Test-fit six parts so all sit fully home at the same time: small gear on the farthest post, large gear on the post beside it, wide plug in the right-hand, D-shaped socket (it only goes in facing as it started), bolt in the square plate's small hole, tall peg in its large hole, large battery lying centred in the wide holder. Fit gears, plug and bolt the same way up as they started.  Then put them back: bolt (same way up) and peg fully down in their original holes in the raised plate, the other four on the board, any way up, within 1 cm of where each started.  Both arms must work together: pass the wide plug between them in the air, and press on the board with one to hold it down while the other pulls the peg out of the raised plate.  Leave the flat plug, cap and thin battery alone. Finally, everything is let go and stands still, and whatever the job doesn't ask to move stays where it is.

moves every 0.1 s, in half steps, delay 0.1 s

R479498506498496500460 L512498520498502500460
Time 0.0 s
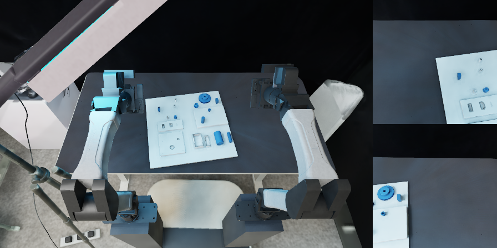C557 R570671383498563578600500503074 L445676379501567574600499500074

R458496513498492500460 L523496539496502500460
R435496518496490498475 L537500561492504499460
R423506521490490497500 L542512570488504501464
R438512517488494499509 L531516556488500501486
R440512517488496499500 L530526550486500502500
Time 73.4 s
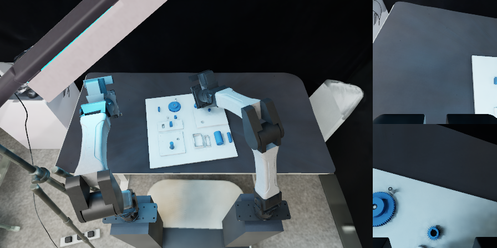C557 R515717416470573561590500544029 L426684377485570570597498523000

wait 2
R490500513
R483498528502500502500
R477504538
R475516539
R481528526
R486536518494500497500
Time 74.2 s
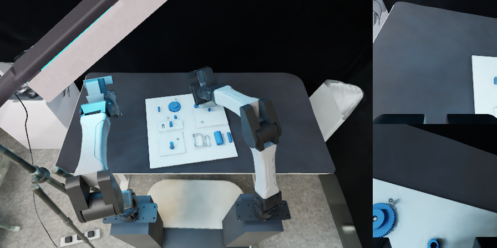C557 R513716420469571563590500544029 L426684377485570570597498523000

R486534516
R486530514
R487530510
R487530510
R487528510
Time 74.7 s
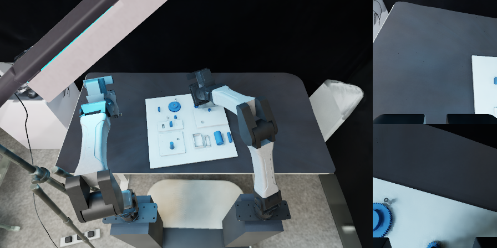C557 R512720421470573561590500544029 L426684377485570570597498523000

R487530508
R489532507
R489532505
R490530501
R492528501
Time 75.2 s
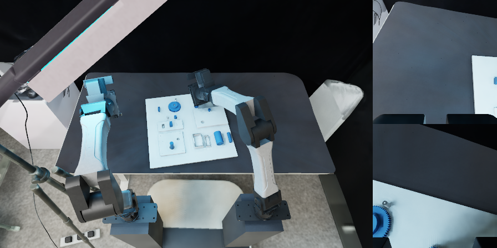C557 R511721422469572562590500544029 L426684377485570570597498523000

R492528501
R492528501
R492528501
R492522501
R494506503
R495492507
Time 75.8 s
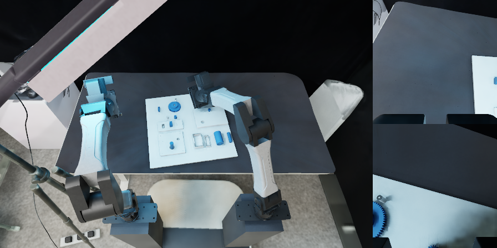C557 R512726422470574560590500544029 L426684377485570570597498523000

R495488507
R496492503
hold
hold
hold
R500500500500500500471
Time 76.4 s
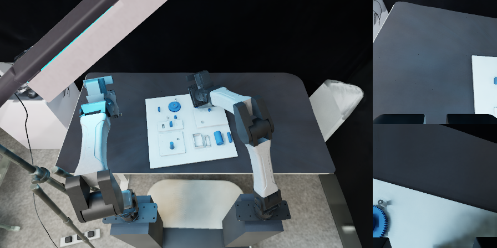C557 R511724423470573561590501543029 L426684377485570570597498523000

R502498502500500500471
R502490500502500500486
R502484500502500502488
R499458506506500503488
R496432514509500505488
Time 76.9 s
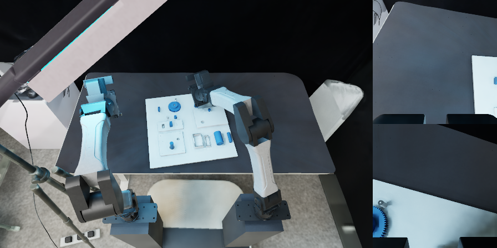C557 R511724423470573561590501543012 L426684377485570570597498523000

R497430512509500505490
R499436506508500503490
R505452495504500500490
R505456495502500500490
R475446503511496505490
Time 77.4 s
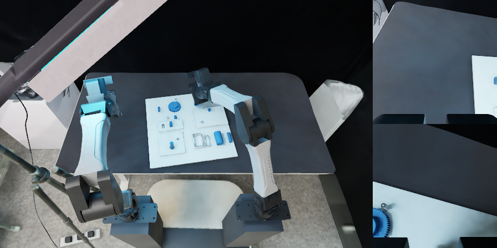C557 R511722423470574560590501543012 L426684377485570570597498523000

R444432513521492511490
R442434513521490511490
R428446511521490511490
R428462513519490510490
R432474516517490510490
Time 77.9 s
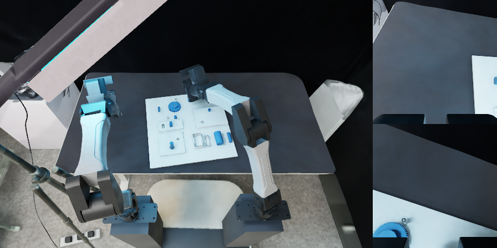C557 R502715426464566565588501548012 L426684377485570570597498523000

R438496511513492508490
R451518506508494503490
R461524503504494502490
R467518504506496503490
R473508505506496503490
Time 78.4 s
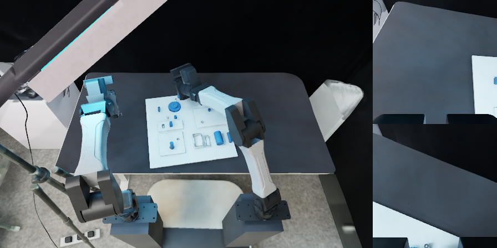C557 R491713428457558569585501552012 L426684377485570570597498523000

R480508502
R484516500504498500490
R488522499
R493528495
R497536492498498498490
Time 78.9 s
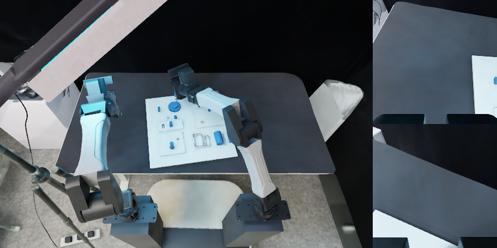C557 R487713431454553571584501554012 L426684377485570570597498523000

R499538490
R502536486495498495490
R504538484495498493490
R504538484495498493490
R504538484493498493490
R504538482493498493490
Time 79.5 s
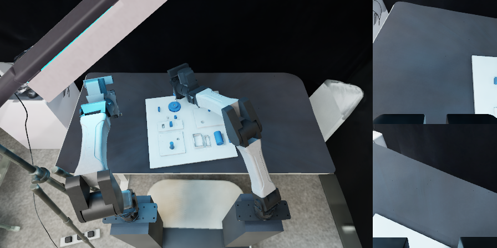C557 R486713432453551572584501554012 L426684377485570570597498523000

R504532484495498495490
R503522488
R500508496
hold
R500494502
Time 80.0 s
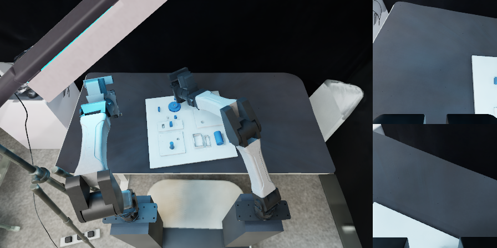C557 R486718429454555570584501554012 L426684377485570570597498523000

R500494502
R500496502
hold
R500496502
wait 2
R502508500
R502518498
R505526495
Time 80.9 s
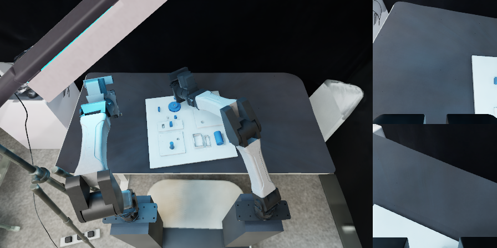C557 R486718430453553571584501555012 L426684377485570570597498523000

R507528493
R506522497
R506516499
R504512502
R501510506
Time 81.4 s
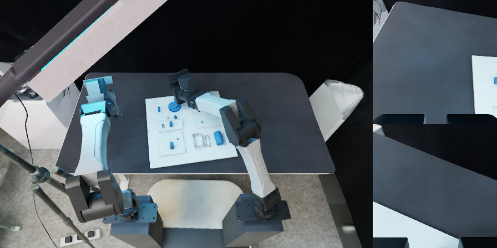C557 R486720429453553571584501555012 L426684377485570570597498523000

R499508510
R496504514
R497506512
R501508508
R501504506
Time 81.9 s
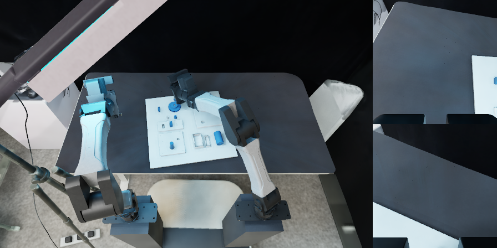C557 R486721430454554571584500555012 L426684377485570570597498523000

R501506506
R502508504
R502510504
R492492519
R482472536502502500490
R479466542498502498490
R477458544498502498490
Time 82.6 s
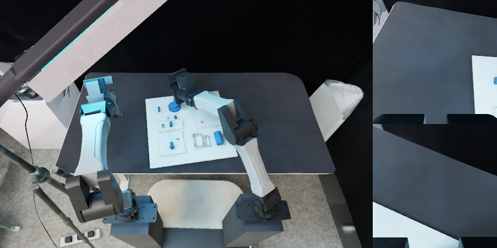C557 R485722431455558568584500555012 L426684377485570570597498523000

R474456545498502500490
R474456549500502500490
R482468536500502500490
R489476523504502502490
R494484515504502502490
